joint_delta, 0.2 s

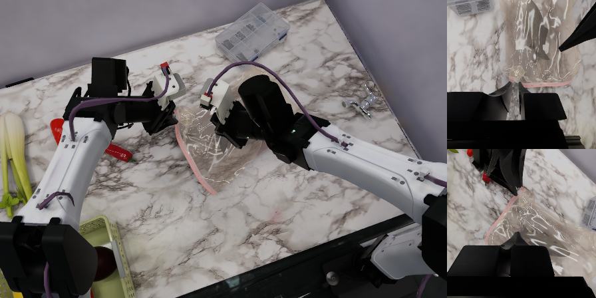R joints 24 97 61 -1 -18 -14, 396 -80 118, 56 59 -58, 73 -68 0, 0. L joints -22 136 119 -41 42 46, 481 14 92, 11 -76 -64, -99 -15 1, 17. Camera 143 -10 743, 31 -10 -95, -33 -94 -1

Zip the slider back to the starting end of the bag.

R497506497496505506500 L506518540479516499483
